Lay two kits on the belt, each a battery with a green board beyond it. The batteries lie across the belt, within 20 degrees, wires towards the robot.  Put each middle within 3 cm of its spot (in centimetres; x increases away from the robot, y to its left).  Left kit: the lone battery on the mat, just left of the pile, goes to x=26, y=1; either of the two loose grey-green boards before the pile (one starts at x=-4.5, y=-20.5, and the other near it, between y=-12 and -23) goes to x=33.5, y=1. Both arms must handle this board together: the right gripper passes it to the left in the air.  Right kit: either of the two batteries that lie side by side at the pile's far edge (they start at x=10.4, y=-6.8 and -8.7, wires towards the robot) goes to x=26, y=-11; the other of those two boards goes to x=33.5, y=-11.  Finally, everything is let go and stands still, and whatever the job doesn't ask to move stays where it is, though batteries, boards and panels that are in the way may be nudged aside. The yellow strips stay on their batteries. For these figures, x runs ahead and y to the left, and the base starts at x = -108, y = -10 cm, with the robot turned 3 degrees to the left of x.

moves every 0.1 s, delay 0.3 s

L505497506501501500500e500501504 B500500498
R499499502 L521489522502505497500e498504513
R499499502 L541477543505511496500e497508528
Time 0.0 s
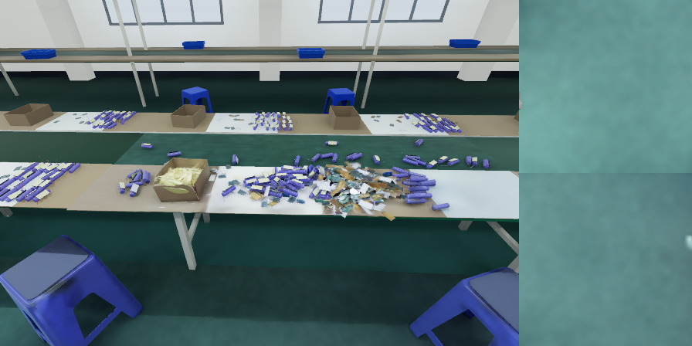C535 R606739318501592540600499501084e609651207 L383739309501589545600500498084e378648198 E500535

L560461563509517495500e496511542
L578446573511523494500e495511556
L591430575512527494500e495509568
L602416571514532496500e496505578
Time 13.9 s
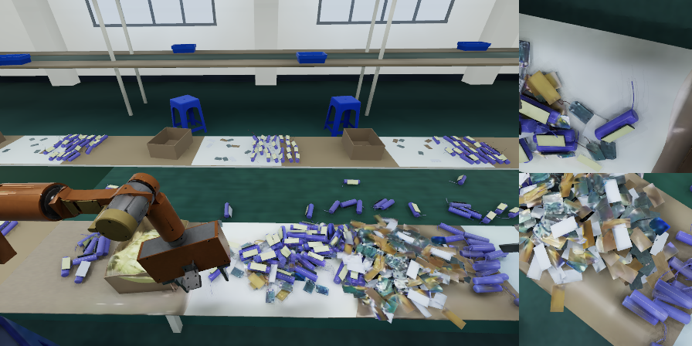C535 R632606340465579550581499558084e703565235 L467632331521598503404522484084e369571327 E500535

B519503500
B519503499
B519503499
B519503499
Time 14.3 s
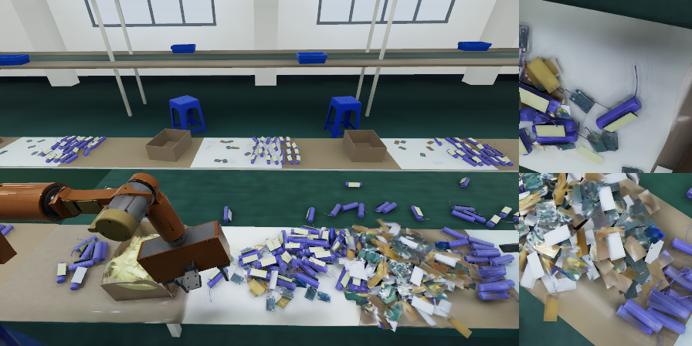C535 R632608340466579550582499558084e702566234 L467633331522598503404522485084e368573328 E500535

B519502499
B518502499
B518502499
B518503500
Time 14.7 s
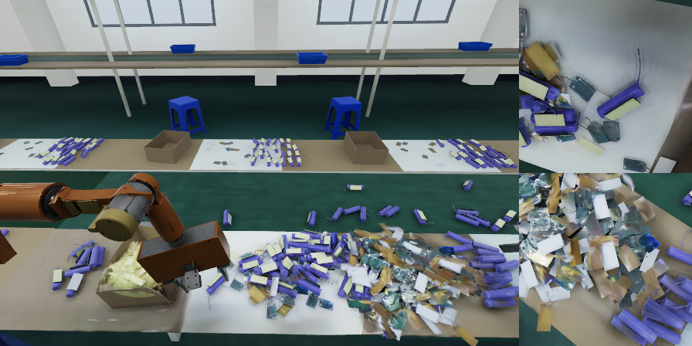C535 R636610336466579550582499557084e705568230 L471635329522598503403522486084e372574326 E500535

B519503499
B519503499
B519502499
B519502500
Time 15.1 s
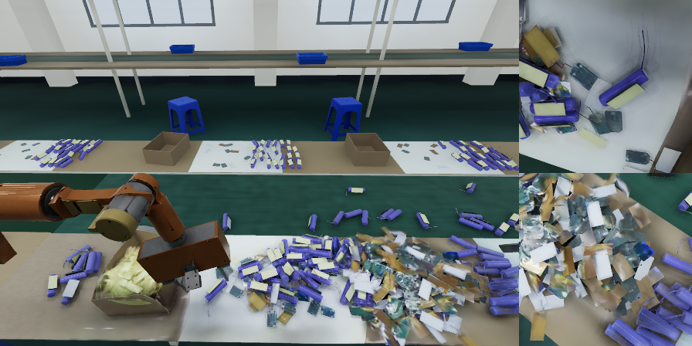C535 R631606337465579550581499558084e702564232 L466631328521598503404522485084e367570324 E500535

B519502500
B519503499
B519503499
B519503499
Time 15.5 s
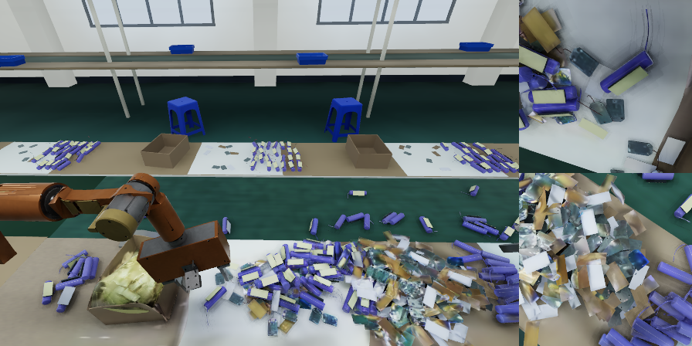C534 R633607340465579550581499558084e704565235 L468632331521598503404522484084e369572327 E500535

B518502499
B518502499
B518502500
B519503499
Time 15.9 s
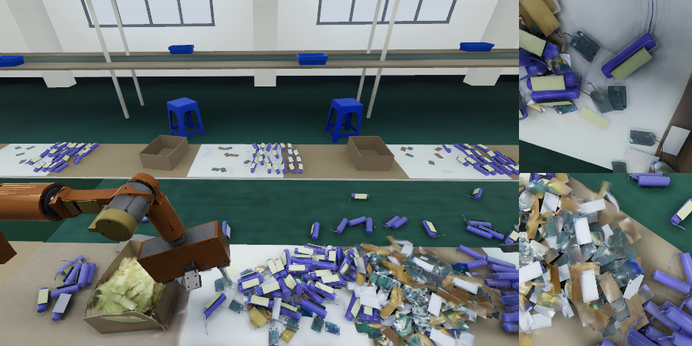C535 R639608336466579550582499557084e708567230 L473634328522598503403522485084e375573325 E500535

B519503499
B519503499
B519502499
B519502500
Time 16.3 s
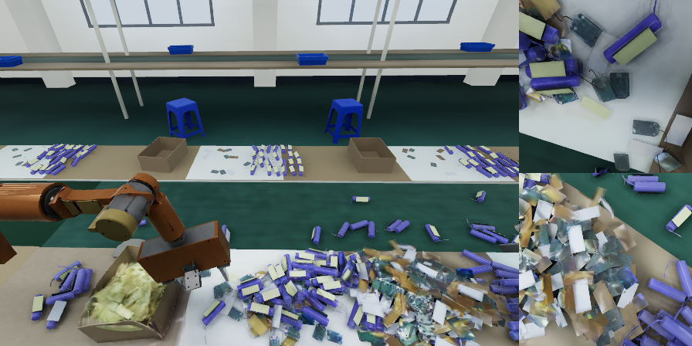C534 R635606343465579550581499559084e707564238 L470631332521598503404522484084e372571328 E500535

B519502500
B519503499
B519503499
B518503499
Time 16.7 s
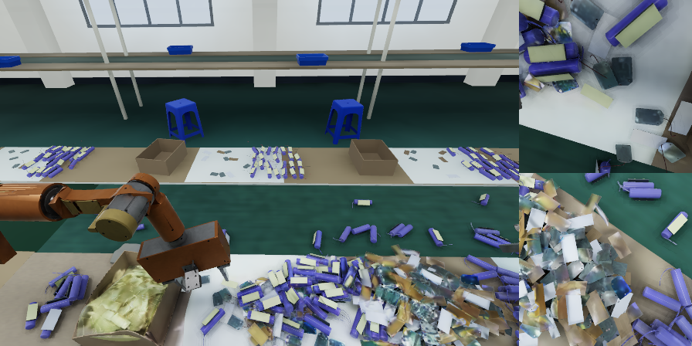C534 R631607344465579550581499559084e702565239 L466633333521598503404522484084e367572329 E500535

B518502499
B518502500
B519502499
B519503499
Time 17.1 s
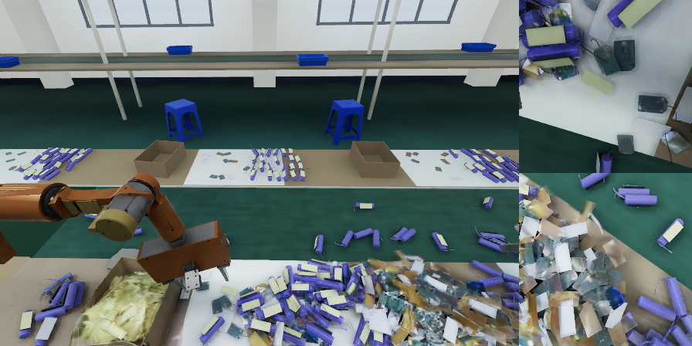C535 R633605341465579550581499558084e704563236 L468630331521598503404522484084e369570327 E500535

B519503500
B519503499
B519502499
B519502499
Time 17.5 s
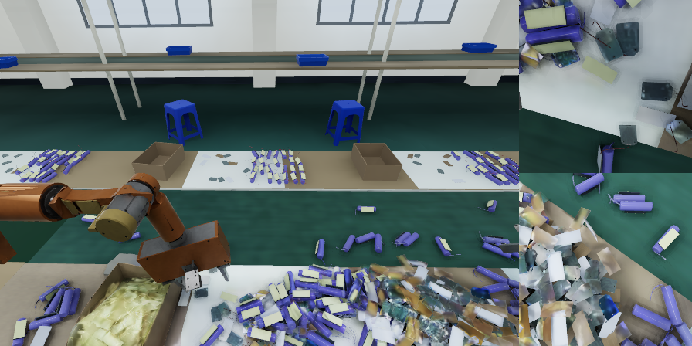C534 R633602340466579550582499558084e703560234 L467627331522598503404522485084e369567328 E500535

B519502499
B514502500
B509502500
hold
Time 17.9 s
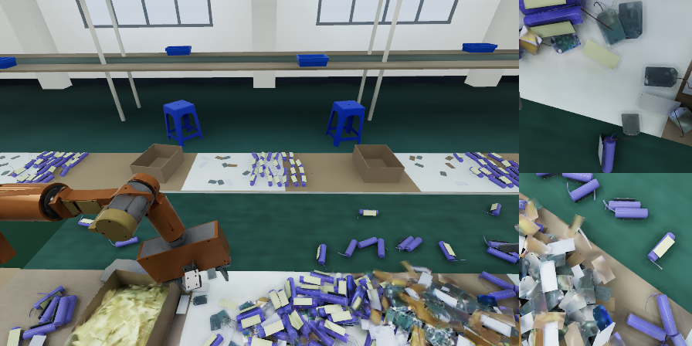C535 R636608340465579550581499558084e707566235 L471633330521598503404522484084e372573325 E500535

hold
hold
E470636
E470636
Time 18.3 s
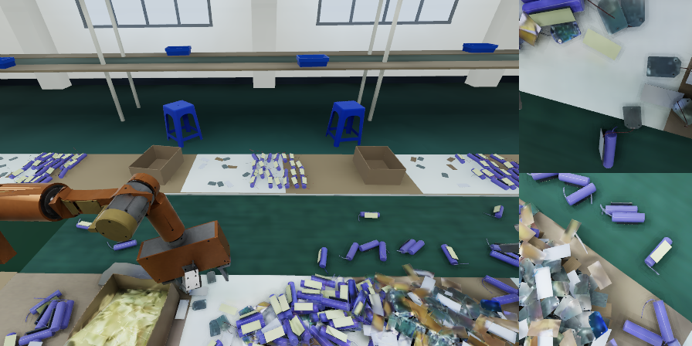C535 R634607339465579550581499558084e705565235 L469632330521598503404522484084e370572325 E499540

E490589
E499523
hold
hold
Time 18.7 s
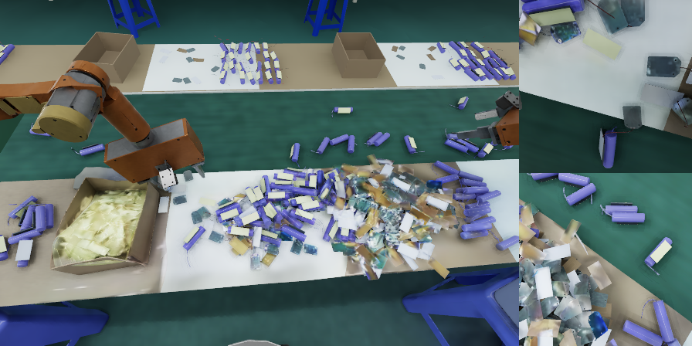C557 R623600351460579546575499566084e704558254 L460625324521598505406522474084e362564310 E494558

L502503497501503501500e503499501
L506511487502512503500e511498504
L510520476502523506500e520496508
L511526468502531508500e527494510
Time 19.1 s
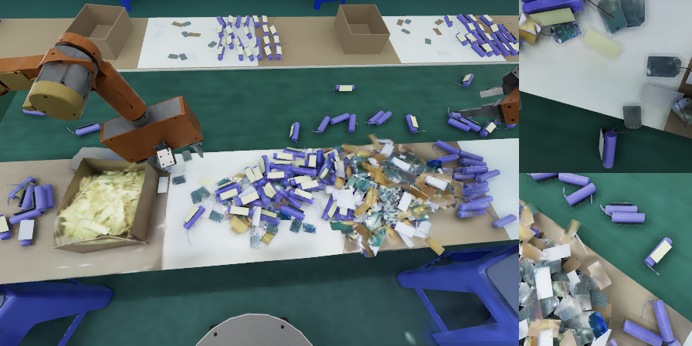C562 R625599352461579546575499566084e705557254 L461625327520598505405521477084e365563315 E494562

L509529464502535509500e531493510
L505529464502535509500e532492509
L501526468501532509500e530492508
L499520475500526507500e525494506
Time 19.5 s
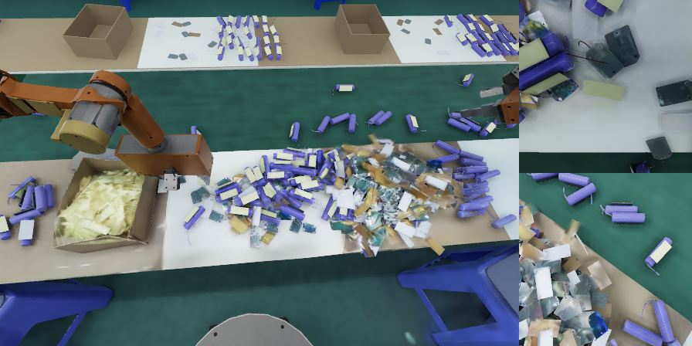C562 R625599352461579546575499566084e705557254 L465636314510599501403510521084e374561318 E494562

L499512485500515504500e515496503
L499504495500505502500e506499501
hold
hold
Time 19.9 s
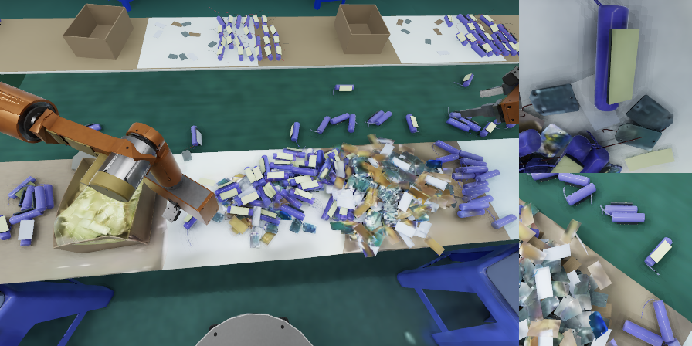C562 R625599352461579546575499566084e705557254 L466644303500600500417500556084e384559321 E494562

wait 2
R501500501e500499500
R505498504499502498500e501490504
R509495508498503497500e501478510
R511491513497504495500e500467515
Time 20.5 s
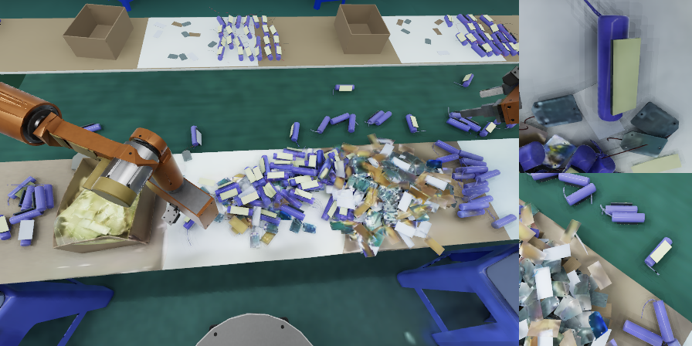C562 R625599352461579546575499566084e705555255 L465644303500600500418500557084e385559321 E494562

R511490517496506494500e497457523
R509486522496506493500e493449529
R504485525495506491500e486444536
R496485527494507491500e478441543
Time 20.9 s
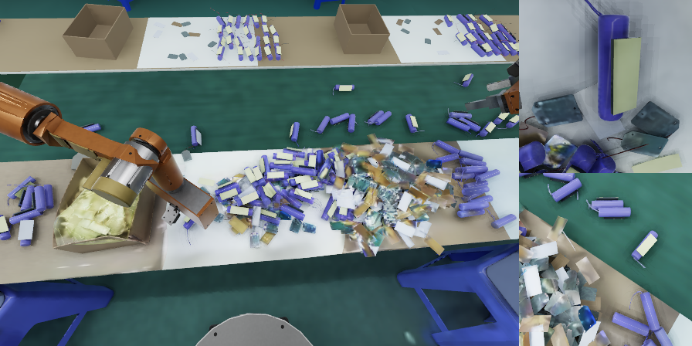C562 R629595358469584545580496560084e704543262 L465644303500600500418500557084e385559321 E494562

R486484531495506491500e469440549
R474484534496505491500e459444554
R460492533496505492500e449451559
R446500532496504493500e438458563
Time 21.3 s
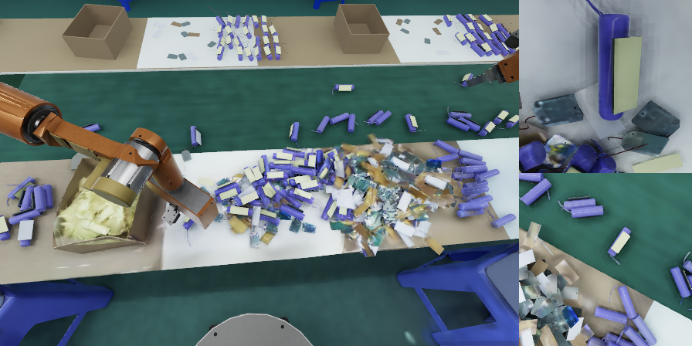C562 R628588370485590541585490552084e694520279 L466644303500600500418500557084e385559321 E494562

R433508527495503493500e428468564
R421518521494502494500e420480563
R410529512494501496500e414493560
R404539500494501497500e411505553
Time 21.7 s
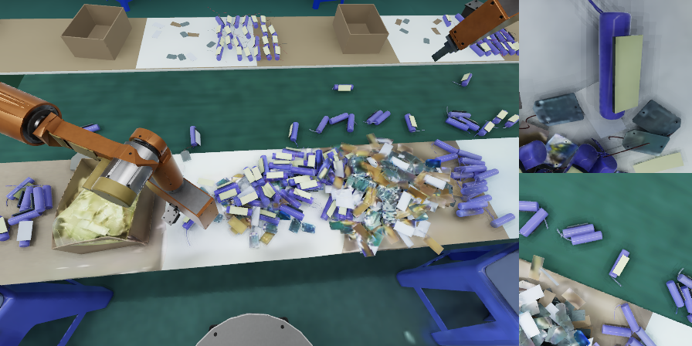C562 R606587383498593536588485546084e669503304 L465644303500600500418500557084e385559321 E494562

R400546488493500498500e409515546
R399553475491500499500e410525538
R402555465491500500500e413532529
R407556455491500501500e418536520
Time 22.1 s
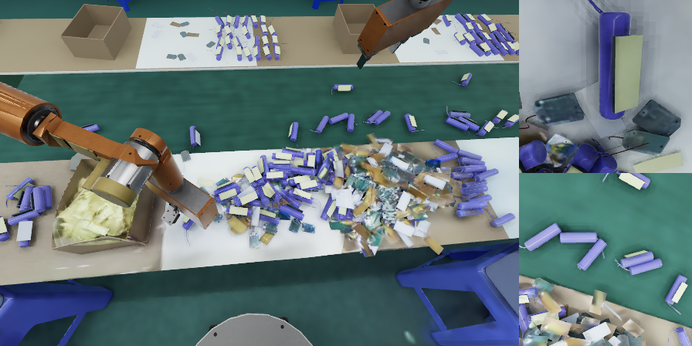C562 R566602384502596527588485544084e633503326 L465644303500600500418500557084e385559321 E494562

R414554447491500501500e425539512
R424549442491500501500e432539505
R435543442491500501500e441536499
R446537446492500500500e450532496
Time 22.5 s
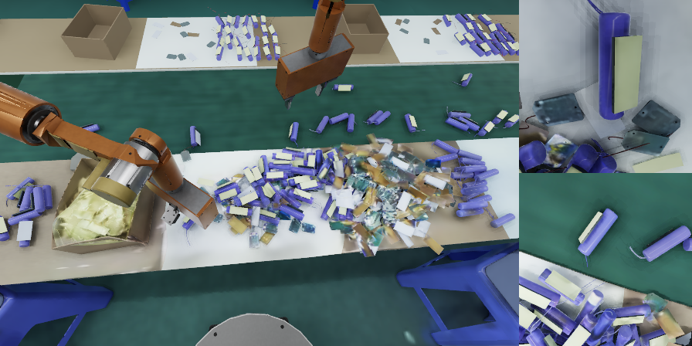C562 R526625367501599514589492544084e599516336 L465644303500600500418500557084e385559321 E494562

R458529454493500500500e461527494
R471520465495500501500e474519495
R484511480e486511497
R494504493e494505499
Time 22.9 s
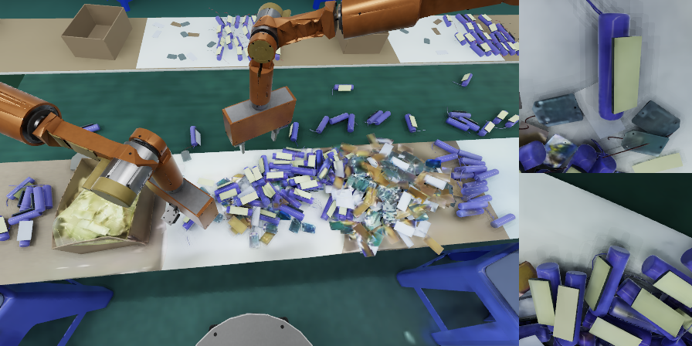C562 R501640343501600502589498545084e578529336 L465644303500600500418500557084e385559321 E494562

R498501499
hold
hold
hold
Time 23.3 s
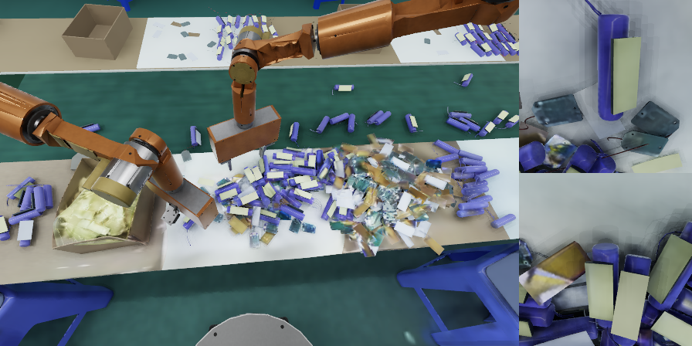C562 R498643339500600500590500544084e573533335 L465644303500600500418500557084e385559321 E494562

R499502500499500500460 L500503500500500500460
R499505501499500500460 L499505500500500500460
R499509503498500502467 L499506500500500500473
R498510503498499505482 L499506500500500500488
R498510503498499505494 L499506501e496513497
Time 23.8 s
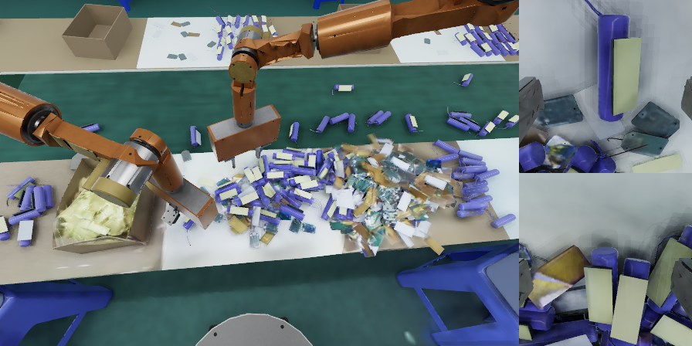C562 R498644339500600500590500544049e573534335 L465645303500600500418500557048e384560320 E494562

R499510503497499504500 L499505501e496515497
R499509503497499504500 L499505499
R499508503498499504500 L500505499
R499505502499499503500 L500503500
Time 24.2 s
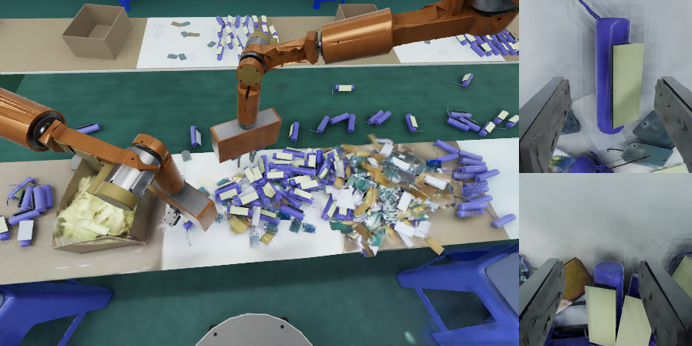C562 R496648340494600496589508546032e576538336 L465648302500600500418500557036e384563320 E494562

R500505500 L500503500
R500506499 L500504500
R500506499 L500504500e497512497
R499505500 L500503500e497513496
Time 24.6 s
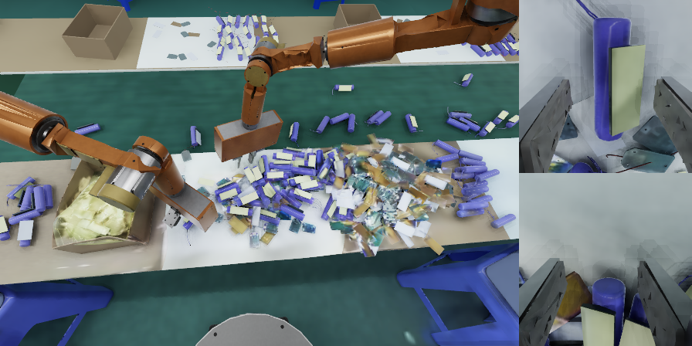C562 R496650341489599494588512546032e579541337 L465649303500600500418500557036e383565319 E494562

R500504499 L500503499
R501503498 L500503499
R501503498 L500503500
R501503498 L500503500
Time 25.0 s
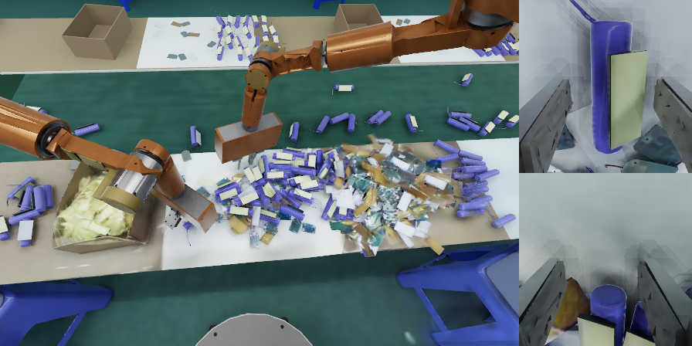C562 R496652341489599494588513546032e579542337 L465651302500600500418500557036e383568318 E494562

R501502498 Le498509497
R501501498 L500502500e497510497
R501500498 L500502500
R501500498 L499502500
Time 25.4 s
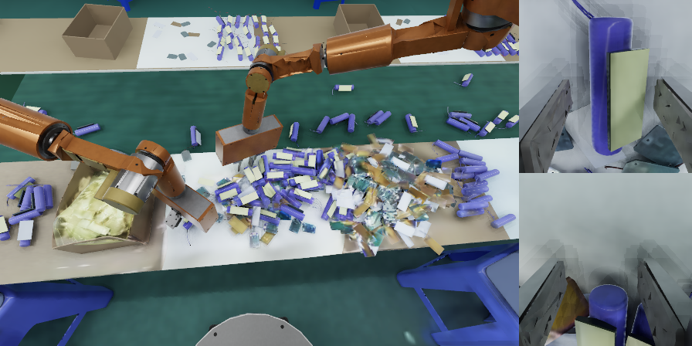C562 R496653340489599494588513546032e579543337 L465652303500600500418500557036e383569318 E494562

R501500498 L500502500
R501500498 L500502500
R501500498 L500502500e498509497
R501500497 L500502500e498511496
